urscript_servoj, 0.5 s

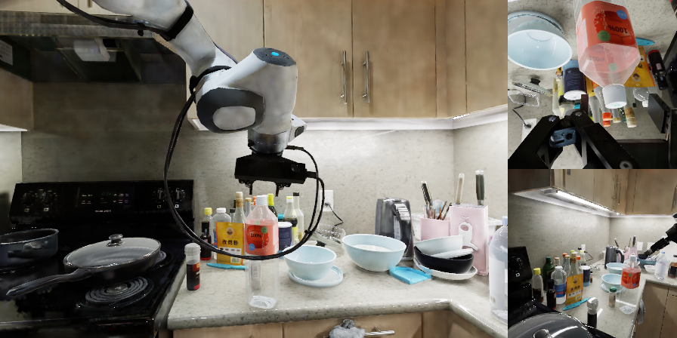R joints 18 -8 -31 -130 53 150 -73, 619 -91 325, 64 31 -71, -36 93 9, 62. Camera 25 -323 387, 92 40 -1, 40 -92 -2
servoj([0.3192, -0.1320, -0.5436, -2.2646, 0.9271, 2.6176, -1.2682])
rq_move(75)

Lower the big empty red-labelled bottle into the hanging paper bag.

servoj([0.3720, -0.1569, -0.5422, -2.2934, 1.0831, 2.7323, -1.4595])
rq_move(76)
